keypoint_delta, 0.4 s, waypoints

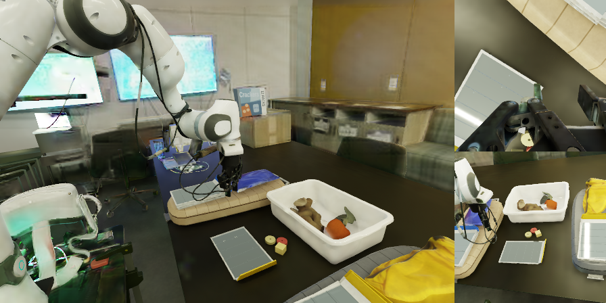R -10 402 782, -1 100 1, 56 0 83, 45. Camera 546, -2 29 96, 100 7 0

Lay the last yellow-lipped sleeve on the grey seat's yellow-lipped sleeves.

R538516337534500482470501513
